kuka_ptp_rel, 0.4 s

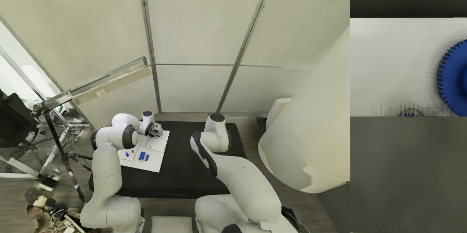R joints 1 -38 1 -159 1 121 45, 332 -240 307, 1 0 -100, 2 -100 0, 78. L joints 2 42 -11 -107 14 148 39, 619 155 24, 0 0 -100, -22 -98 0, 20. Camera -121 -32 1116, 66 -2 -75, -3 -100 0

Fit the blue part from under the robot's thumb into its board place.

R: GRIP(78.0)
L: PTP_REL {A1 3.13, A2 -2.11, A3 -0.02, A4 0.63, A5 -0.11, A6 0.78, A7 3.28}
L: GRIP(1.6)
